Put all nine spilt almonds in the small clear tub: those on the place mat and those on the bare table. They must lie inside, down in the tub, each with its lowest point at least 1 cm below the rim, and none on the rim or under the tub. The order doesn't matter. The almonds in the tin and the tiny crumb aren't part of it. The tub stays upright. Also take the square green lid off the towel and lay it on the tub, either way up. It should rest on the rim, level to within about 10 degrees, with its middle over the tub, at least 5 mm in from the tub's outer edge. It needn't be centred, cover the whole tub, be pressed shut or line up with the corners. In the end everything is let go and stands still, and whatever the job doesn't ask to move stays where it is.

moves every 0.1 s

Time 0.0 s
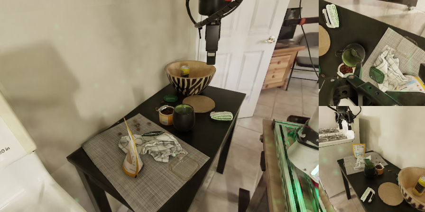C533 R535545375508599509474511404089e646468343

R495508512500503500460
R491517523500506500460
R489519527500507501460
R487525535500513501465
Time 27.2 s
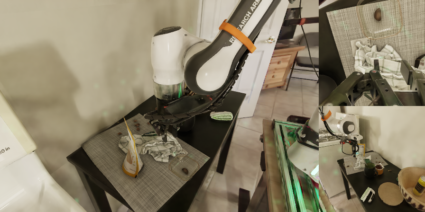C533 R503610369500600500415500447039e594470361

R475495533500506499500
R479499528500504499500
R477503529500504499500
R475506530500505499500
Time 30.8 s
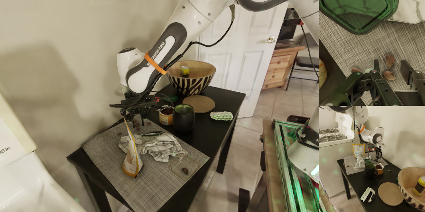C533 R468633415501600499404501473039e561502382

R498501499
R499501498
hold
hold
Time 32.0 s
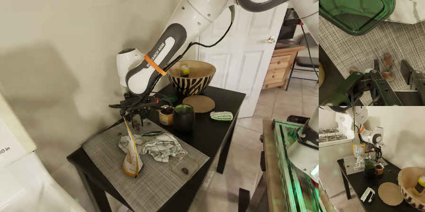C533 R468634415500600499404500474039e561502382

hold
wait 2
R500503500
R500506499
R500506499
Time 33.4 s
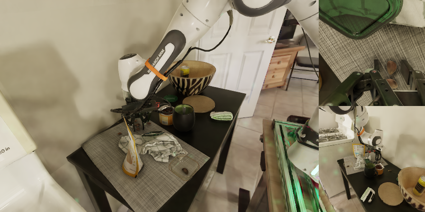C533 R468639415501600499404500473039e559505383

R497509501
R497512501
R497514501
R500500500
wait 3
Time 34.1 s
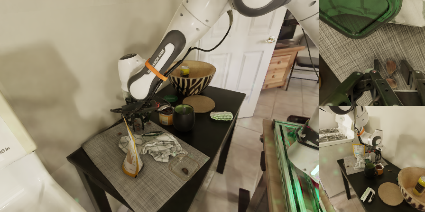C533 R468639415500600500404500473039e559505383

R500500500500500500461
R500500500500500500461
R501500500500500500465
R501500499500500500473
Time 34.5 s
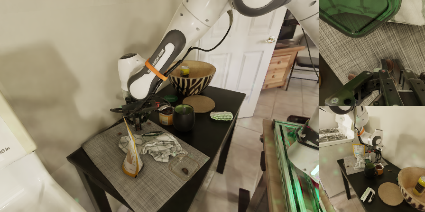C533 R468639415500600500404500473016e559505382

R501500499500500500483
R501500499500500500487
R501500499500500500487
R501500499500500500487
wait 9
R505478496
R509457492499499500490
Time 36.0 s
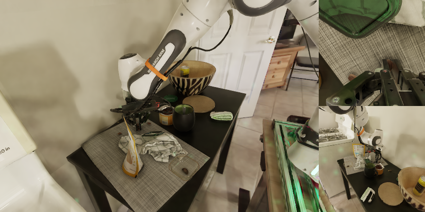C533 R468638415500600500404500473014e560503382

R520443480499496500490
R531434468499493499490
R538442459499491498490
R541452457499490498490
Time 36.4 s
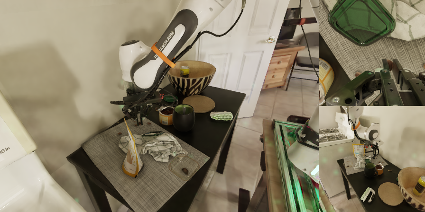C533 R473624406499600500405499469014e567492377

R541462458499490498490
R532473472499492498490
R529476475500492499490
R526477474500492500490
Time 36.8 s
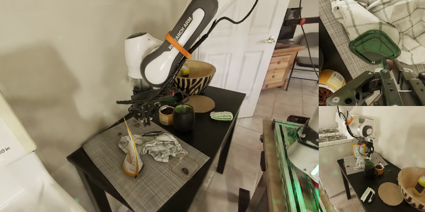C533 R482617396501600499407500464014e575483372

R527475469500491500490
R520478476500492501490
R520478474500492501490
R521479472500492501490
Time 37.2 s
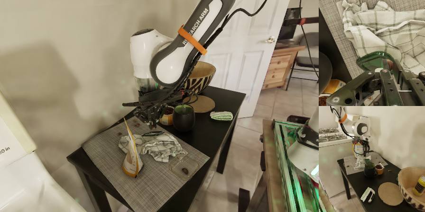C533 R489614387502600499409501459014e581478368

R524480467500491501490
R517482475500493502490
R518484473500492502490
R520487471500492502490
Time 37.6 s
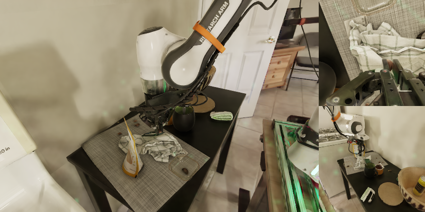C533 R495612377502600500412501453014e587474365

R522489465500492502490
R516490473500493502490
R517492472500494502490
R518495471500494502490
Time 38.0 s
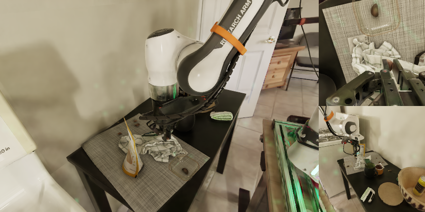C533 R502612368502600500415501447014e591471361

R520498466499493501490
R514497474499495501490
R513504475499495502490
R512511477499496502490
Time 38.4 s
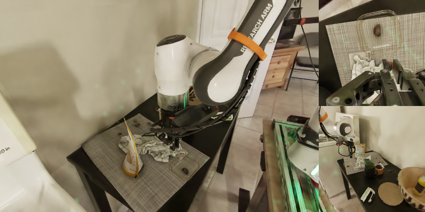C533 R508615359502600500419502442014e593470359

R515518474499495502490
R510513480500496501490
R504521485500497501490
R498529490
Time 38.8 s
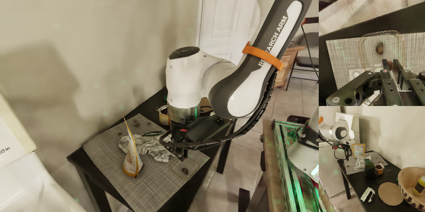C533 R514621353502600500421501439014e592471358

R496539492
R494539495
R491535498
R488524500
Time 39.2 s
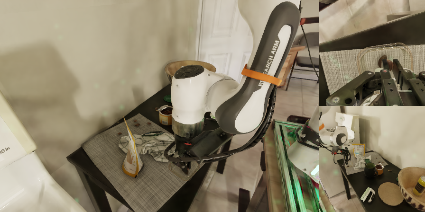C533 R517632351502600499421501438014e585475359

R485515501
R483506501500499501514
R482501501500499502508
R490479502500499502508
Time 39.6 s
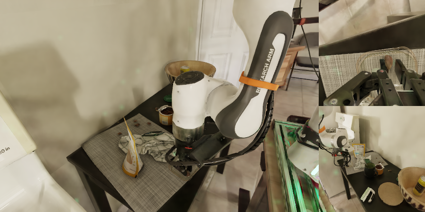C533 R517635351502600499421501438022e582476359

R500459502
R501460502
R502465504
R502476505
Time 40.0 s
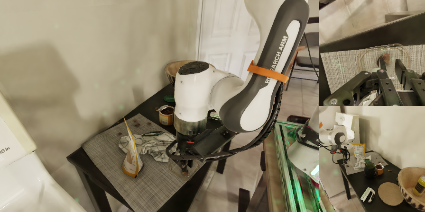C533 R517628350499600500421499438022e588473358

R500485505
R498490504
R496492504
R495492504
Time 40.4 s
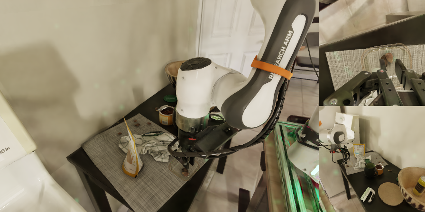C533 R519626351500600499421500438022e591471358

R494494502
R494496500
R496498499
R498500499
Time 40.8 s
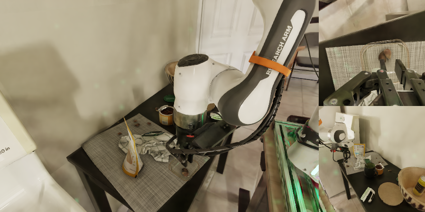C533 R517624352500600499422500437022e592471358

hold
hold
hold
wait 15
R489482511500503500520
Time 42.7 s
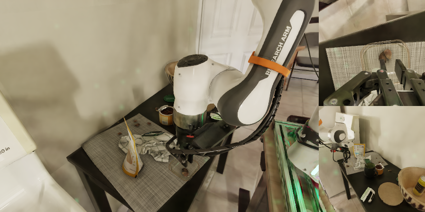C533 R517624352500600499422500438023e592471358

R479463523500506500520
R472458533501508500516
R470459538501508500508
R473465538501508500500
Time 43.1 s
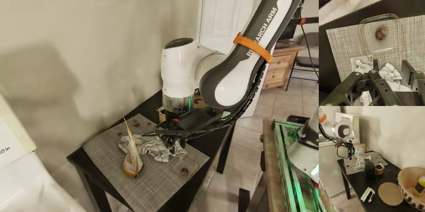C533 R510616359500600499417500444042e594470359

R482477528500505499500
R482485528500505499500
R480490530500506499500
R476494534500507499500
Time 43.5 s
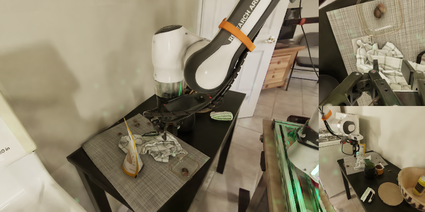C533 R503610371500600500413499450042e594470361

R478497529500506499500
R476502531500506499500
R475505532500506499500
R472506536500507498500
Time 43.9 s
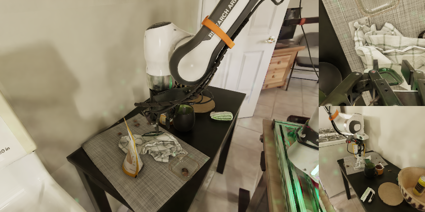C533 R497609381499600499410499457042e590472364

R477506530500506498500
R475508532500506498500
R474510533500507499500
R471511536500508499500
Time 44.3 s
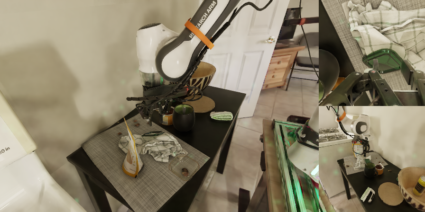C533 R490611391499600499407499463042e584476369

R476510530500507499500
R475511530500507498500
R473511531500508498500
R470512534500509499500
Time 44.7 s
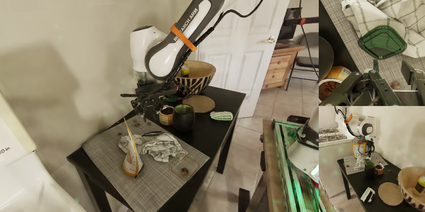C533 R484614401499600499405499468042e578481373

R474510528500508499500
R474512529500509499500
R473513531500509499500
R470513534500510499500
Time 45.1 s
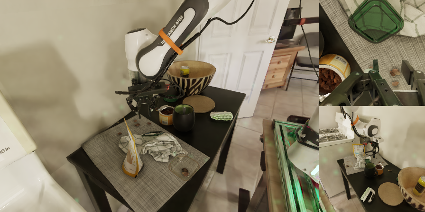C533 R477617411499600500403499475042e572487377

R474512528499509499500
R473514529499509499500
R472516530499509499500
R471517532500510499500
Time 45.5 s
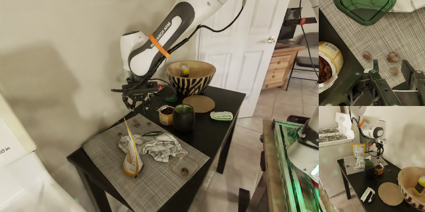C533 R471620421499600499402499482042e567494381

R474516528500509499500
R478519521500507499500
R482521513500505499500
R486521509500504499500
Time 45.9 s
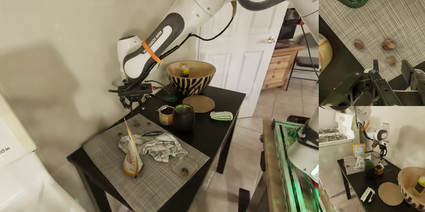C533 R466626428499600500401499487042e562502385

R489519506500504499500
R491515505500504499500
R492511504500503499500
R492509503500503499500
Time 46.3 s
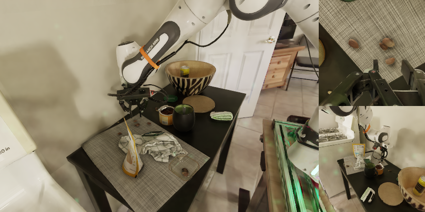C533 R464631430500600500401500488042e559507386

R493508503
R494508503
R495508503500503499500
R496506501
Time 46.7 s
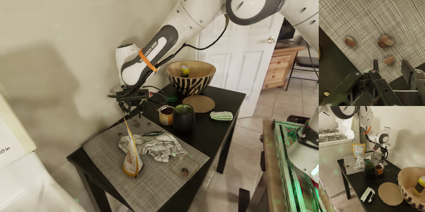C533 R463633431500600500401500488042e558509387

R496503500
R497501499
R498500498
R498499498
